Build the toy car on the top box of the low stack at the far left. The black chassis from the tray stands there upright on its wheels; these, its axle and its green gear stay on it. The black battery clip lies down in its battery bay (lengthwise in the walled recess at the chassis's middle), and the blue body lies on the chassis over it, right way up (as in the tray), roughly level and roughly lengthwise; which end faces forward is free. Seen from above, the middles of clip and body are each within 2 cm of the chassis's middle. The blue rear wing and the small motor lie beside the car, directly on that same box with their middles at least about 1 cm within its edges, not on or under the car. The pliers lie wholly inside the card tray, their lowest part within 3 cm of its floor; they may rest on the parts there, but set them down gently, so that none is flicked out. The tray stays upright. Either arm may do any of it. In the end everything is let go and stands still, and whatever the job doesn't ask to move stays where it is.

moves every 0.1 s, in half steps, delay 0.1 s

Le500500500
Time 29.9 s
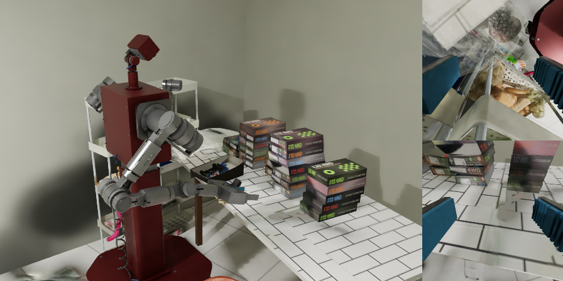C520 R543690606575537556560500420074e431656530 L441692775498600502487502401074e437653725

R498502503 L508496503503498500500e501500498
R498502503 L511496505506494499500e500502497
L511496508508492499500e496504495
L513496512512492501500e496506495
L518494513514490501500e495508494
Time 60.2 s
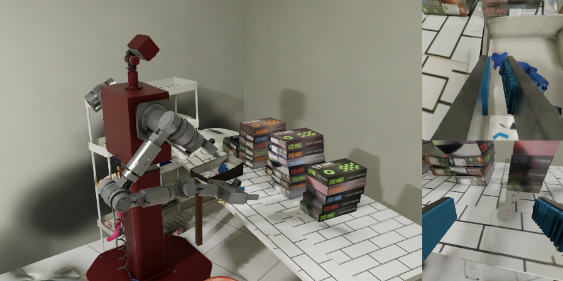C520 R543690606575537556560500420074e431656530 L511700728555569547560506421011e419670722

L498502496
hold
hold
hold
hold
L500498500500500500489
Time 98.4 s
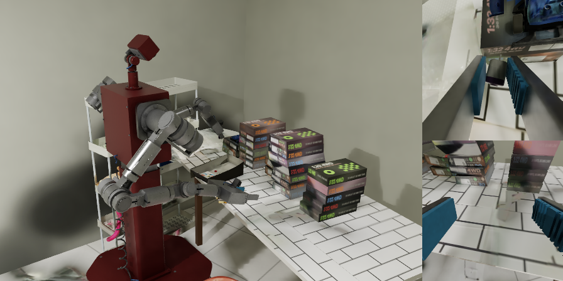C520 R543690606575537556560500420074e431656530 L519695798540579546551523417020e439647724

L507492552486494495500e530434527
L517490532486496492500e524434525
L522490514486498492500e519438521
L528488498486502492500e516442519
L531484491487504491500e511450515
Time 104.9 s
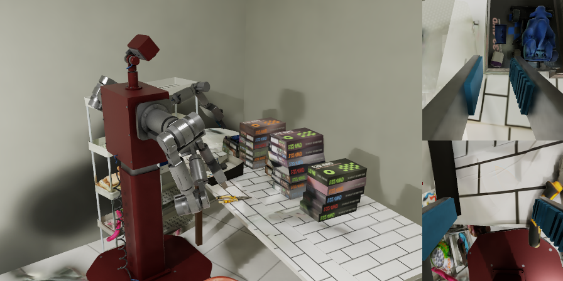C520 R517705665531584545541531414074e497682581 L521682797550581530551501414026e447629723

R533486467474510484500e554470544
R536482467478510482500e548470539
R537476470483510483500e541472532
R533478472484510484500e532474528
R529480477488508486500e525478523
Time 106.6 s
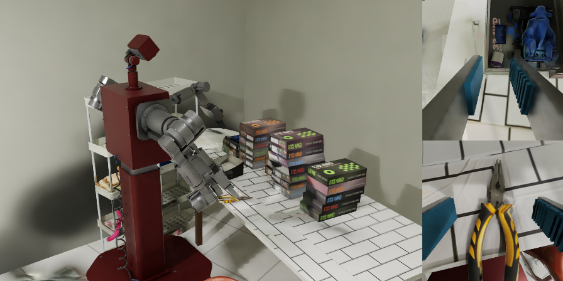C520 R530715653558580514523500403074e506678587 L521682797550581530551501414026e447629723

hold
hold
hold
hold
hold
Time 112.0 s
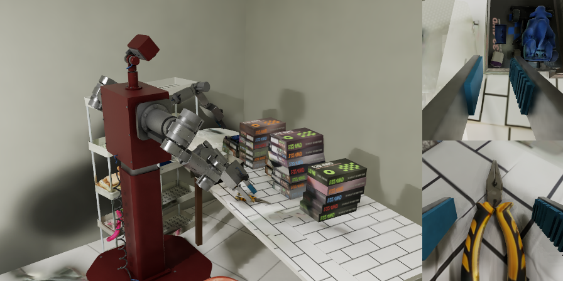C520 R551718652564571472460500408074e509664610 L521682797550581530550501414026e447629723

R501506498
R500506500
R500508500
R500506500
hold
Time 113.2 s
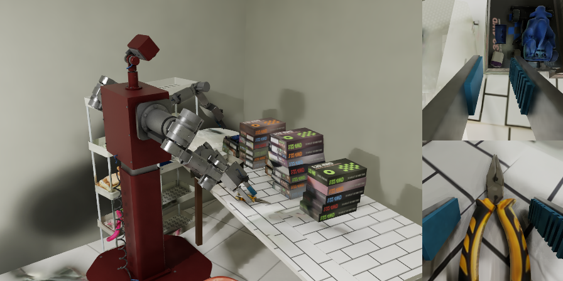C520 R551719652565571472460500408054e510663610 L521682797550581530550501414026e447629723

R500500500500500500480
R500500500500500500480
R500500500500500500480
R500500500500500500490
R500500500500500500490
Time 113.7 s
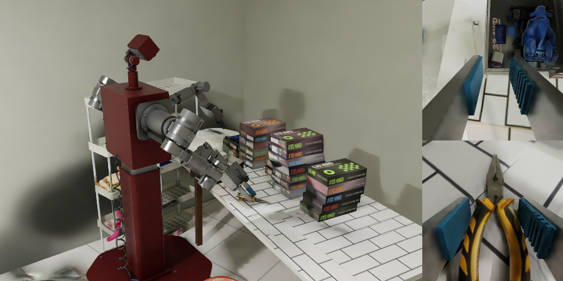C520 R551719652564571472460500408045e510663611 L521682797550581530550501414026e447629723

R500500500500500500490
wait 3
R499470512e503486512
R493412530e513460534
R491400530e513456537
R496450516e507478517
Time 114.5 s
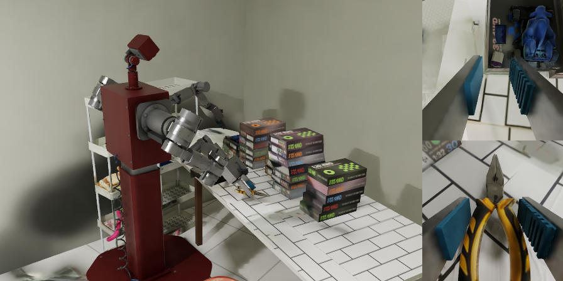C520 R550706656565571472460501408045e511659614 L521682797550581530550501414026e447629723

R499490504
hold
hold
hold
R498500516502492501490e500498503
R494498560504472501490e501494506
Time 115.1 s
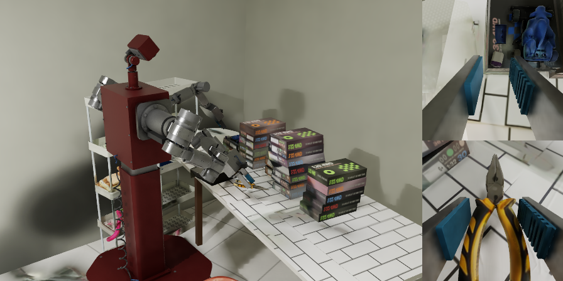C520 R549705658564572474462500407045e512656617 L521682797550581530550501414026e447629723

R484492612507448500490e500488510
R463484651507426500490e502484514
R436478671507412497490e501480516
R409476671505408494490e501480516
R389474651501410488490e498480516
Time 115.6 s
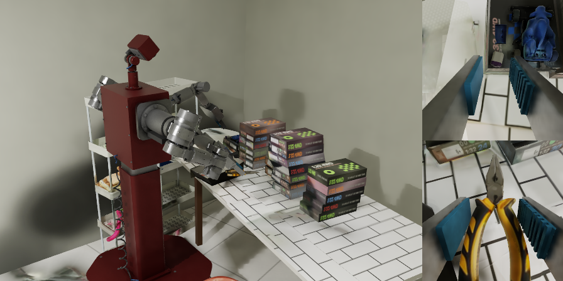C520 R533700700564570531539505408046e512652619 L521682797550581530550501414026e447629723

R382476622501420488490e499482514
R398484587500438490490e500486510
R437492546500462493490e501492506
R477496515500486497490e502496501
R496498502
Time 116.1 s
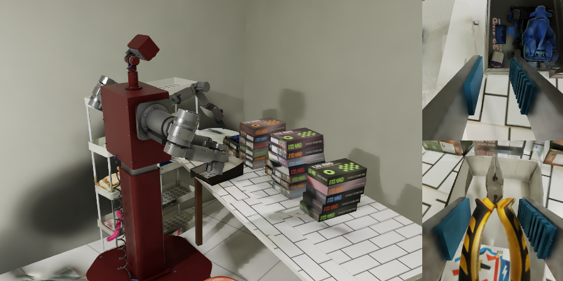C520 R514697717551566555573501432046e512649622 L521682797550581530550501414026e447629723

hold
hold
hold
R502536504e491514496
R504602508e474536489
R503612502e472538487
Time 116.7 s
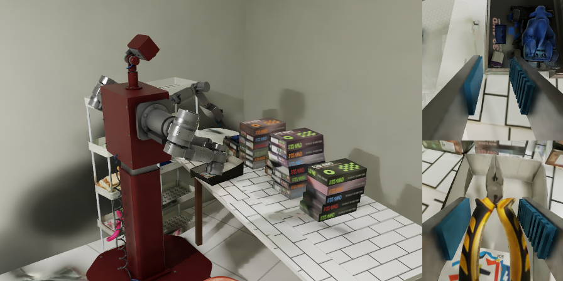C520 R516707718552566555572501431046e511651621 L521682797550581530550501414026e447629723

R498556499e486520492
R500508500
hold
hold
hold
R500500500500500500514
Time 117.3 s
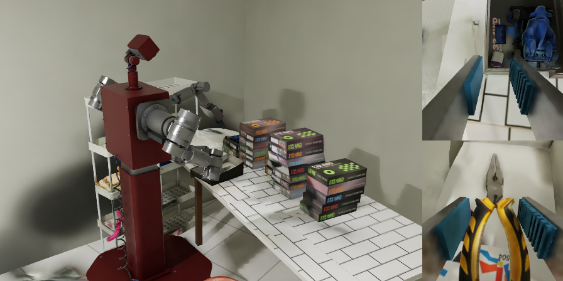C520 R516715717551566555573500431049e508655620 L521682797550581530550501414026e447629723

R500498500502500501513
R500500500500500500505
hold
hold
hold
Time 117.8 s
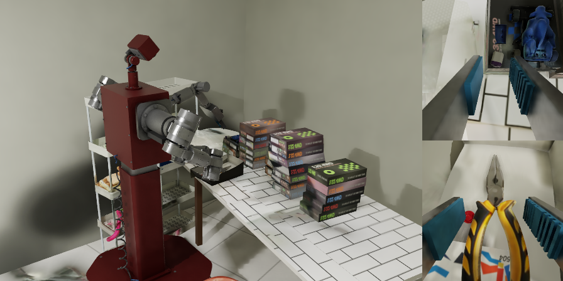C520 R516714717552566555573500431057e508655620 L521682797550581530550501414026e447629723

hold
R495488496e504496501
R481456486500502503500e512486504
R465424473e520476507
R464410462e523470509
R468416459500498497500e521472508
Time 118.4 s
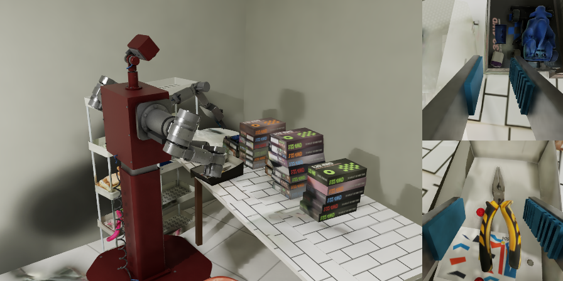C520 R508698711551566555573501431057e511651621 L521682797550581530550501414026e447629723

R482444470e514480505
R492480487e506492502
hold
hold
hold
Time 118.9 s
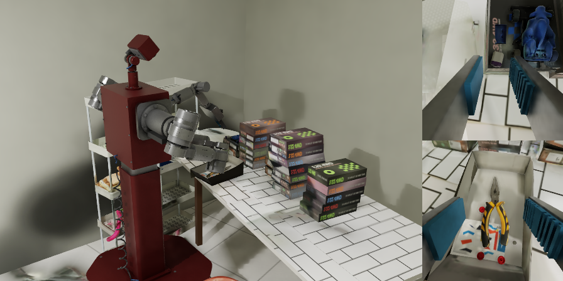C520 R506693708551566555573500432057e513648622 L521682797550581530550501414026e447629723

hold
hold
hold
hold
hold
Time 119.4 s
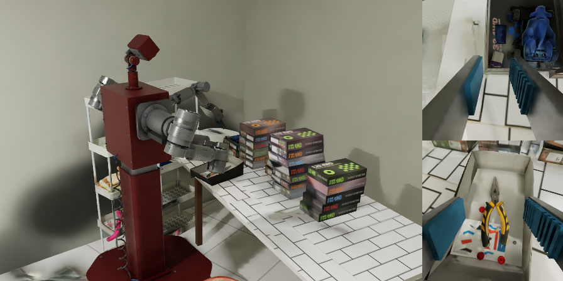C520 R506693708551566555573500432057e513648622 L521682797550581530550501414026e447629723

hold
hold
hold
hold
hold
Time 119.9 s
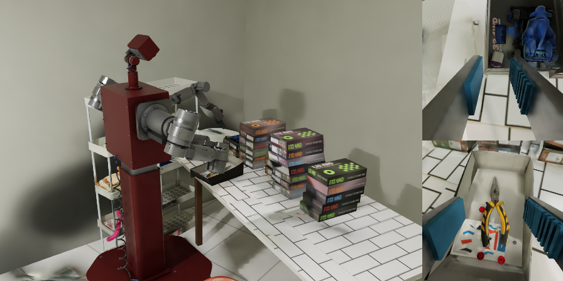C520 R506693708551566555573500432057e513648622 L521682797550581530550501414026e447629723

done
